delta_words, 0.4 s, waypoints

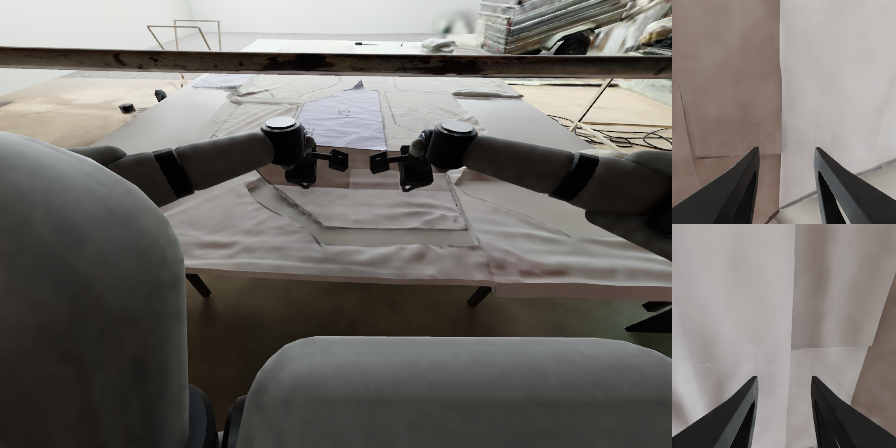R 190 373 514, 0 92 39, 0 -39 92, 35. L -77 367 518, 2 91 41, -3 41 -91, 36. Base. Camera 409, 1 72 70, 100 -1 0

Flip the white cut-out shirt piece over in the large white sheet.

R down 9 near 1 tipnear 1 open 1 L down 10 tipnear 1 close 1 B500500500
